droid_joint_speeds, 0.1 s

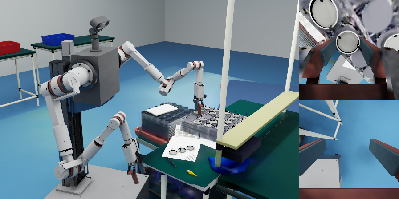R joints 113 -72 -82 -117 21 125 3, 454 -399 28, 28 1 -96, -2 -100 -2, 78. L joints -130 -71 126 -102 -43 121 -77, 590 354 93, 0 -1 -100, 53 -85 0, 47. Torso joints 515. Base. Camera 898 -1636 902, -29 89 -34, 95 31 0

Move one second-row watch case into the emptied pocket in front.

[0.00, 0.00, 0.00, 0.00, 0.00, 0.00, 0.00, 0.00, 0.03, 0.00, 0.01, 0.01, 0.03, -0.05, 0.02, 0.65, 0.000, 0.000, 0.000, 0.00]
